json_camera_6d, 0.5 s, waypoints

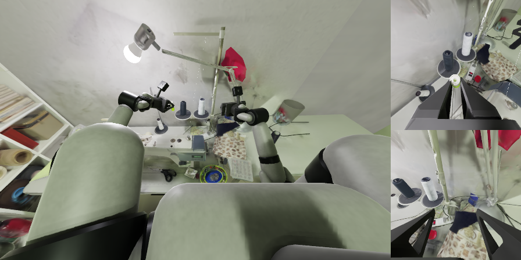R 192 -137 637, -16 -36 92, 98 -13 12, 86. L -139 -144 636, 56 -6 83, 74 48 -47, 16. Base. Camera 695, 0 -70 -72
{"right": {"position": [0.192, -0.137, 0.637], "rotation": [-0.073, -0.922, -0.379, 0.985, -0.128, 0.120], "gripper": 0.086}, "left": {"position": [-0.139, -0.144, 0.636], "rotation": [0.368, -0.874, -0.316, 0.742, 0.481, -0.467], "gripper": 0.016}, "base": [0.000, 0.000, 0.000]}

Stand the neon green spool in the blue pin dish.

{"right": {"position": [0.283, -0.084, 0.646], "rotation": [0.005, -0.927, -0.374, 1.000, 0.003, 0.006], "gripper": 0.086}, "left": {"position": [0.028, -0.069, 0.613], "rotation": [0.373, -0.874, -0.312, 0.735, 0.484, -0.476], "gripper": 0.000}, "base": [0.000, 0.000, 0.001]}
